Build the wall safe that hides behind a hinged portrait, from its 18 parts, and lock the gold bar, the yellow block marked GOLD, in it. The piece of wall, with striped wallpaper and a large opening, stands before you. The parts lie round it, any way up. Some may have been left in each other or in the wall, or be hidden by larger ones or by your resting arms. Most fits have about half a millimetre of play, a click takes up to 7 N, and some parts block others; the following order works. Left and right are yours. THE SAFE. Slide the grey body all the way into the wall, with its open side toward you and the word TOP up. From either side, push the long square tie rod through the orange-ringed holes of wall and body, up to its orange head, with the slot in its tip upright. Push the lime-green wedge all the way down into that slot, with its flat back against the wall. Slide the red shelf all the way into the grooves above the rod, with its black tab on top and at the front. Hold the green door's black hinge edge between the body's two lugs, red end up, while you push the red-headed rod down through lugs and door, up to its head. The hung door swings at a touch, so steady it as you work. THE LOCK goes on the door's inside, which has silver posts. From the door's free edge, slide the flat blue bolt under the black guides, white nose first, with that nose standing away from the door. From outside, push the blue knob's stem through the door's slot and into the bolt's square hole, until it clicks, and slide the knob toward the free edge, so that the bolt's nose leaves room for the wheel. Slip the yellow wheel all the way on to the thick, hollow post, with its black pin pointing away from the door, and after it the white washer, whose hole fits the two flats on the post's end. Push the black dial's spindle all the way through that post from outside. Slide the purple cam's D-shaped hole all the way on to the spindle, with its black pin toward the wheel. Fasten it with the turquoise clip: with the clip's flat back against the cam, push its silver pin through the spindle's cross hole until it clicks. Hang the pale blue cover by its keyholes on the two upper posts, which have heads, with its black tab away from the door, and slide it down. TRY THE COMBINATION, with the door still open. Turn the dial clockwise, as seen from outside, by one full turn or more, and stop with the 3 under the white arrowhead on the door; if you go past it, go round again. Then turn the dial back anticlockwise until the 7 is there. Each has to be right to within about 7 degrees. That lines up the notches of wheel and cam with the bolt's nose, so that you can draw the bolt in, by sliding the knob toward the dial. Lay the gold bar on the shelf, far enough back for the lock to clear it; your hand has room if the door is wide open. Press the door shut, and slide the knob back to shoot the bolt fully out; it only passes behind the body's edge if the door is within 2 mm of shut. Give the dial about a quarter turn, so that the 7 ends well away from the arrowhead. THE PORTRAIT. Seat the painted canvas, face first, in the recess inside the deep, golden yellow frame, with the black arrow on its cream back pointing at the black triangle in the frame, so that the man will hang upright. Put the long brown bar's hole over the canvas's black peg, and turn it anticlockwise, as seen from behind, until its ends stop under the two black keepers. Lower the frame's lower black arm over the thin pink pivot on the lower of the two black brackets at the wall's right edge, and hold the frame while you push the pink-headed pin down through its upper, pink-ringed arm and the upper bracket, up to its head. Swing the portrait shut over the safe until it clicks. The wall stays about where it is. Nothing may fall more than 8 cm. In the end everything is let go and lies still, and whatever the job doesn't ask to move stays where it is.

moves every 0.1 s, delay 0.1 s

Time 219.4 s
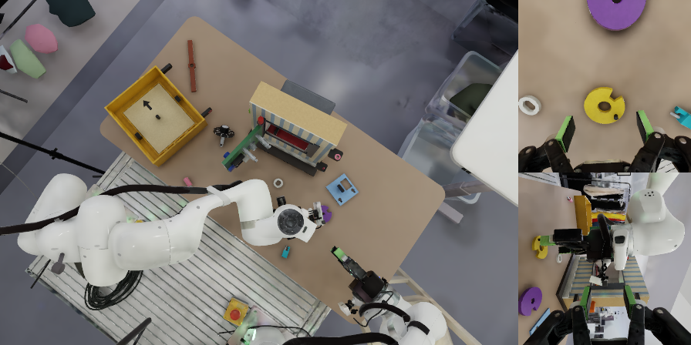C583 R555769223430500571500400500044e528683142 L520810248503600505526504403081e403712232

hold
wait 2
R498502501500497496500 L491491501
R496504502500495492500 L482482502
R494507504499492490500 L473476502
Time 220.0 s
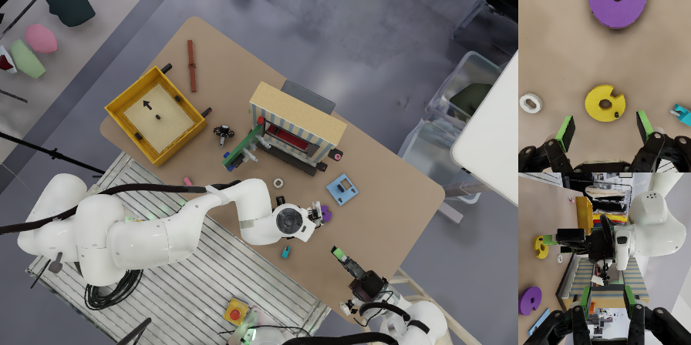C583 R554769223428503569496400500044e528683142 L518808248503600504526503403081e401710233

R493508504499492489500 L471478503
R493508504500493489500 L473483503
R493508504500493490537 L474482505
R491508504500493490537 L472480507
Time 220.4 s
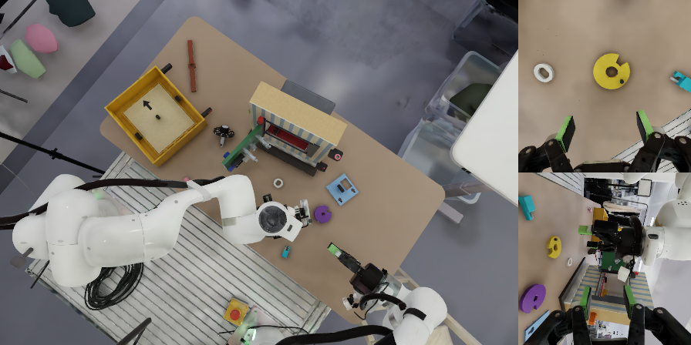C583 R551773225422514561481402498045e527683143 L507799249503600504525503403081e390699235

R492508505499493489534 L472482506
R491508505499493489525 L472483507
R491508505500492489517 L472483508
R492509505500493490508 L473483508
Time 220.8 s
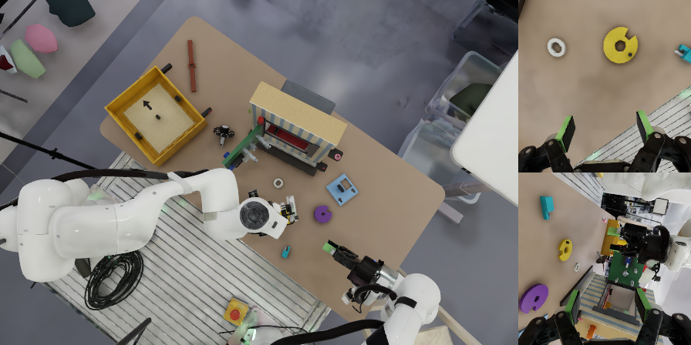C583 R547776228419527552466406496076e525682143 L496791251503600504525503403081e379691240

R491510506499493489500 L472483509
R490510505499493488500 L471484511
R490509506500493489500 L472485512
R491510506500493490500 L472485513
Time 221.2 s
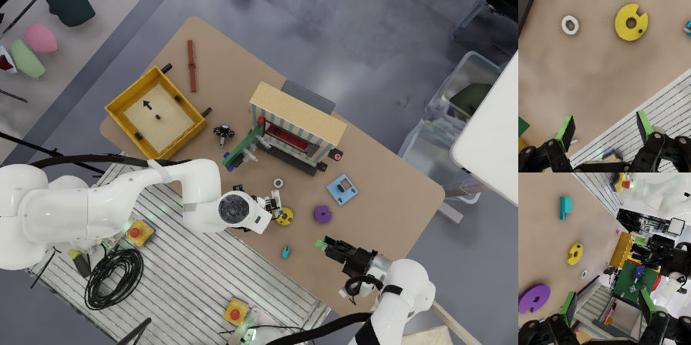C583 R543780231419540543452413491081e522682143 L484783255504600504525503403081e366685248

R491511506500493489500 L472486514
R491510507499493489500 L473486514
R490509506499493489500 L473487517
R491511505500493489500 L473488518
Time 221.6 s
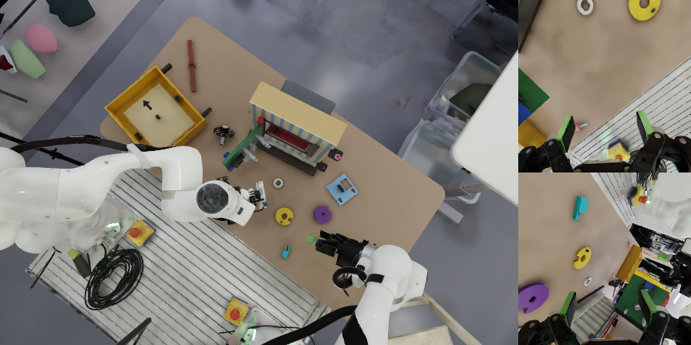C583 R539784234422552534441421485081e520681143 L473777261504600504525503403081e354682257

R491510506500493490500 L474489517
R489511507500493489500 L473492518
R490512507500492488500 L472497521
R491510506500493489500 L475499519
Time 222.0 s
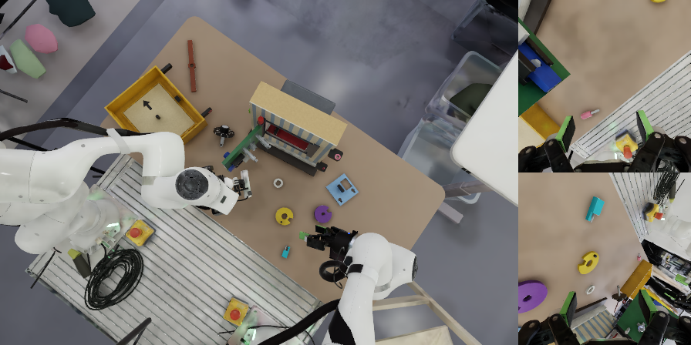C583 R535789237427564525431431478081e518681144 L462773269503600504525503403081e342682264

R490511506499493488500 L487498510
R489514507499491485500 L497499502
R485515510500489484500 L501501499
R486516510500490484500
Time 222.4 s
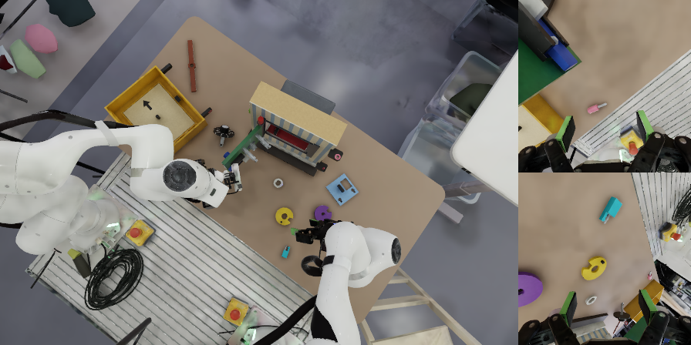C583 R529794241438577515423445467081e515681144 L457773272504600504525503403081e336682267

R491515507500490484500
R490514507500490484500
R490513508500490484500
R492514506500490484500
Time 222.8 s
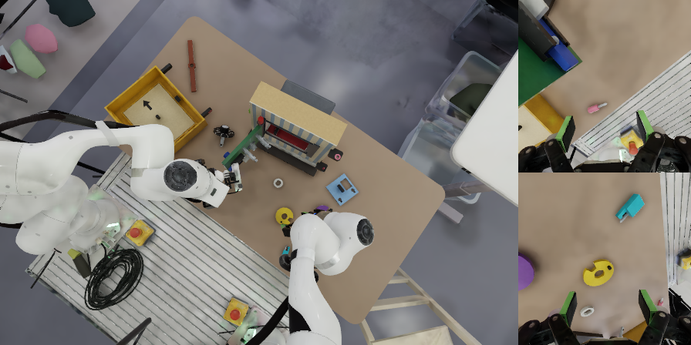C583 R524801245456589507419463454081e512681146 L457773272503600504526503403081e337682267

R497508503499495490500
R498507503499495490500
R500507503500492489500
R496507505500494490500
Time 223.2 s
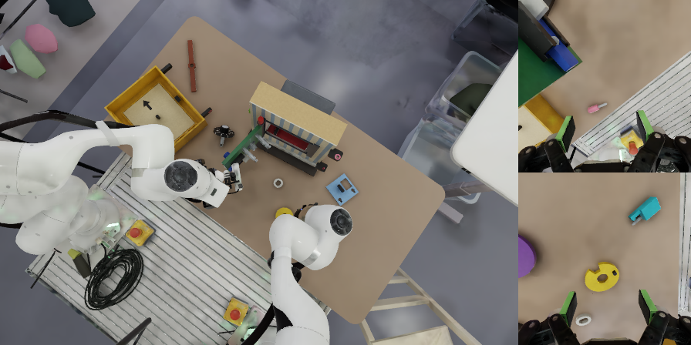C583 R522805246471596502420477445081e510681147 L457773272503600504526503403081e337682267

R498507503500495491500
R503506501501494490500
R498506502501494490500
R498504501500496493500
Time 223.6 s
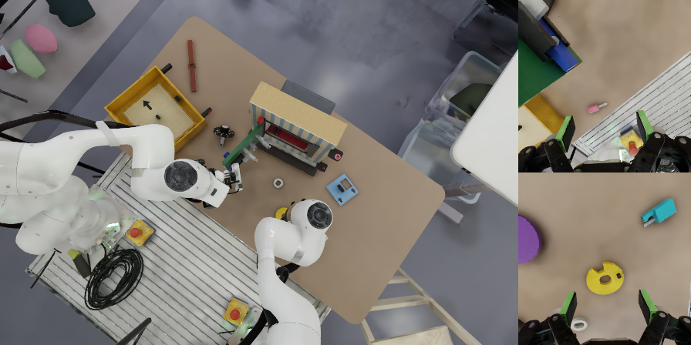C583 R520807248484599500423488437081e509681148 L457773272503600504526503403081e337682267

R502504500500495492500
R502506501500492489500
R499506502500494489500
R500503501500498494500
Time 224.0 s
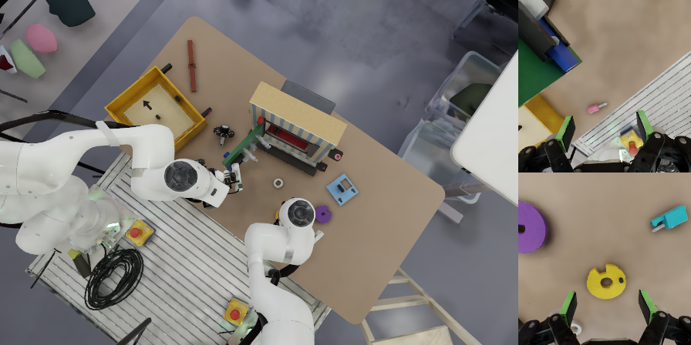C583 R520810248497600499429497430081e508681149 L457773272503600504526503403081e337682267

R504499500
R503499500
hold
hold
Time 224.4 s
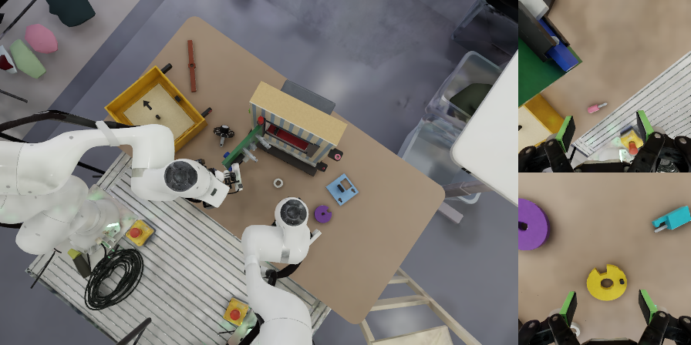C583 R520810248500600499429499429081e508682150 L457773272503600504526503403081e337682267

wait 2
R501508499
R501518499501500500500
R501522500
R501517501
R501506501500500500460
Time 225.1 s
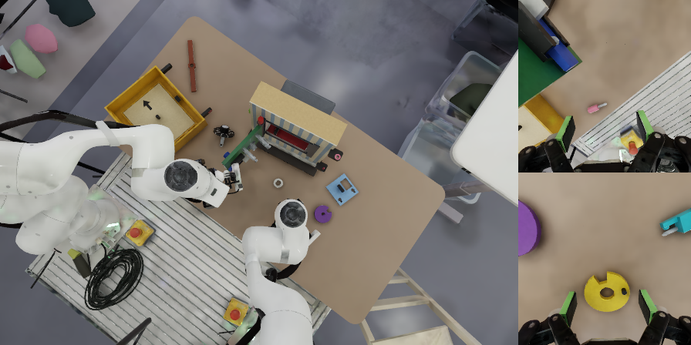C583 R520816248500600499429500429081e508682152 L457773272503600504526503403081e337682267

R501501500500500500460
R501500500500500500460
R501500500500500500460
R501500500500500500460
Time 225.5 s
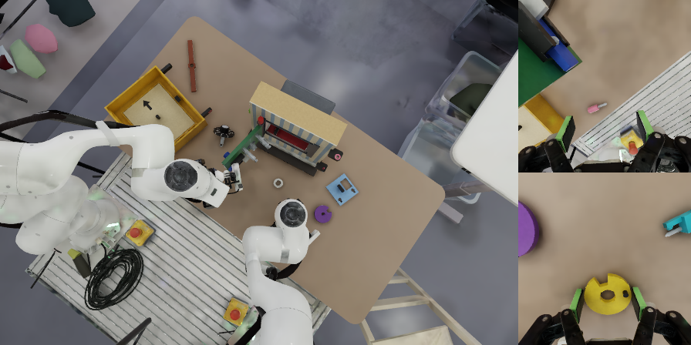C583 R520817248500600499429500429063e509683153 L457773272503600504526503403081e337682267

R500500500500500500460
R500500500500500500460
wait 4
R500495500
R500490500
